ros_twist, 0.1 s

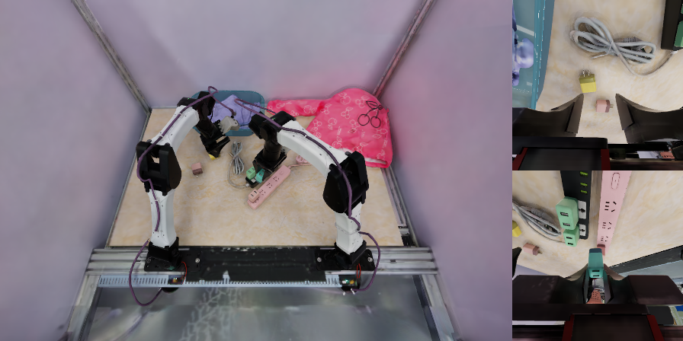R 281 -20 136, -1 10 -100, -64 -77 -7, 27. L 436 180 86, 7 -29 -95, -91 -41 6, 65. Camera -107 -21 856, 49 3 -87, 0 -100 -3

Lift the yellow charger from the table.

right_twist: {linear: {x: -0.015, y: 0.015, z: -0.050}, angular: {x: -0.01, y: 0.00, z: -0.02}}
right_gripper: {position: 0.012}
left_twist: {linear: {x: 0.032, y: -0.002, z: -0.036}, angular: {x: 0.28, y: -0.01, z: 0.03}}
left_gripper: {position: 0.066}
